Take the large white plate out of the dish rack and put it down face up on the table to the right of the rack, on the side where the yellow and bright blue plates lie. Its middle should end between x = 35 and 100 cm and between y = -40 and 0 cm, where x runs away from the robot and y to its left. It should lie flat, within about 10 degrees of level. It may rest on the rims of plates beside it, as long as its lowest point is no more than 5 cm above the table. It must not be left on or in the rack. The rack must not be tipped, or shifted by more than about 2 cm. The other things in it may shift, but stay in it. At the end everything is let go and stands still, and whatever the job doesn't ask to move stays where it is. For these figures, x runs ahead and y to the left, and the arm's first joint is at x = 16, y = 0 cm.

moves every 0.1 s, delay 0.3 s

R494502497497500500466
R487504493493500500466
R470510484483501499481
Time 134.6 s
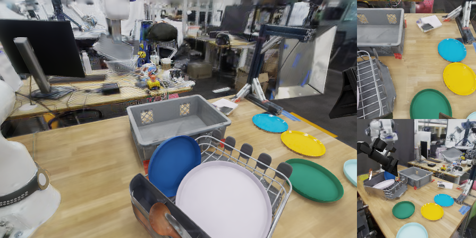C533 R602562346473567570592496539074

R453520478475502498500
R439528472467503498500
R434530469464506498500
R433536469465507498500
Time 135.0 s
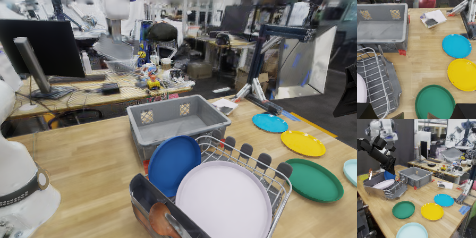C533 R597561342472573562591500541040

R434542470466508499500
R444550471469507500500
R453555473472506500500
R467545477479504500500
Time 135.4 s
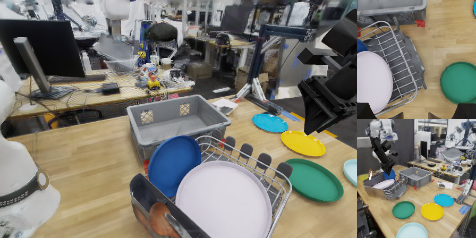C533 R576570333477592532592510538040

R475533483485503500500
R485519488490502501500
R492513491493501500500
R495511493495500499500
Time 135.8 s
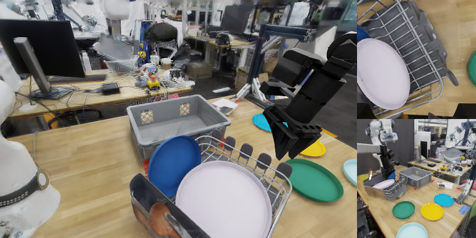C533 R563584326479597510594517529040

R497511494496500499500
R497511495496500498500
R497511494496499498500
R498511495496499498500
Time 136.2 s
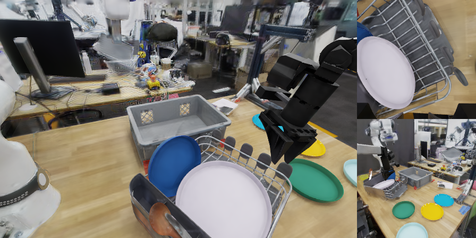C533 R561585325477597507594520527040

R499508496497499499500
R501503498
R501502498
R502502499
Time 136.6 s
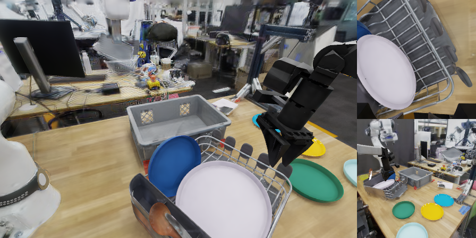C533 R560587324478597504594520527040

R502502499
R502502499
R502502499
R502502499
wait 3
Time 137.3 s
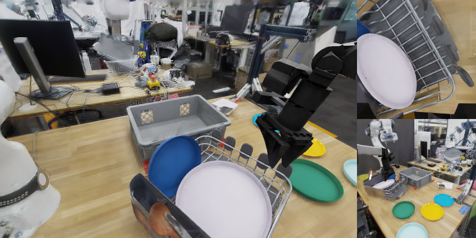C533 R560588324478597503594520527040

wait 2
R499505500502500500500
R497512499
R495527497504500499500
R492538497506501499500
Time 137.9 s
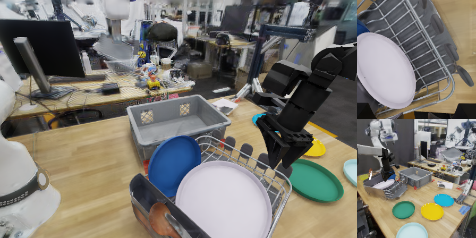C533 R560589324478598503594520527040

R493543497504501497500
R494542500503502497500
R495535504502502497500
R499531502501502496500
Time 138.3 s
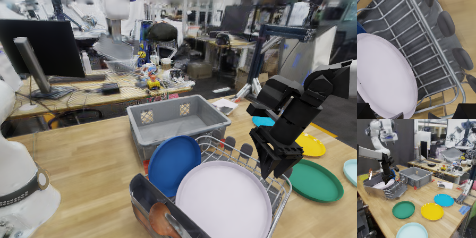C533 R557599323476597506593521529040

R500521502500502496500
R499514502
R499508502
R499505503
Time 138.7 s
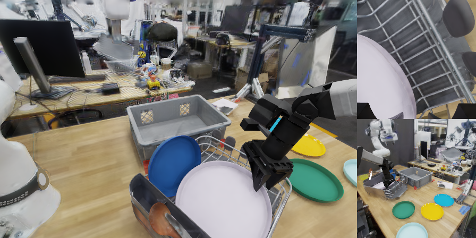C533 R555609323477597507594520529040

R500504502
R500504502
R500504502
R500504502
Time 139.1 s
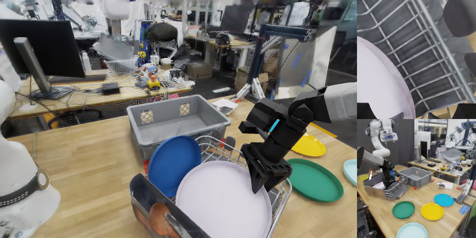C533 R555611323478597507594520528040

R500503502
R500502502
hold
hold
hold
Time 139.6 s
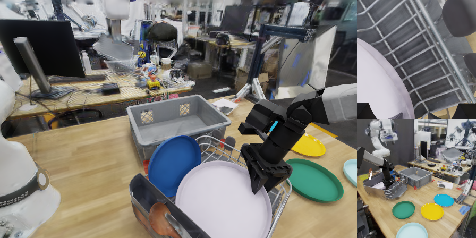C533 R555613323479598507594518528040

hold
R499499500501499501461
R499499500501499501461
R501499500500500500475
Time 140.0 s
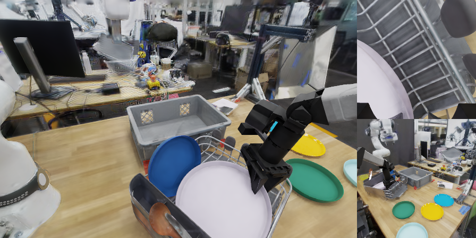C533 R555613323480598508595517527040

R503499500500500499493
R503499500500500499493
R503499500500500500493
R503496500
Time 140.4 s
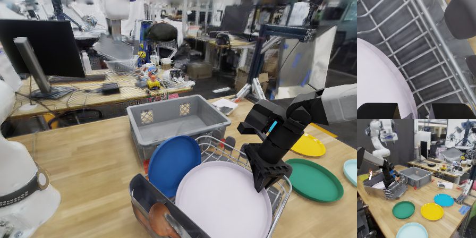C533 R554613324478597508594519528008

R504493500499500501493
R505483502497500503493
R506474503496499504493
R506460504494498509493
R506449508493498514500
R507441510492498519500
R505435508491497525500
